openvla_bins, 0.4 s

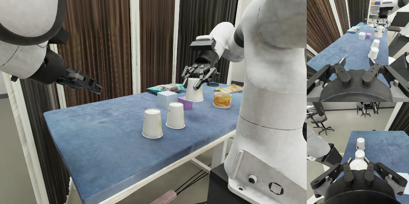R 144 -65 681, -52 79 -31, -70 -19 69, 42. L -184 -39 494, 40 30 87, 88 16 -46, 80. Camera 302, 0 -95 -32

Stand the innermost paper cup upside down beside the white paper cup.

130 168 142 129 129 129 125 128 127 127 125 127 129 239
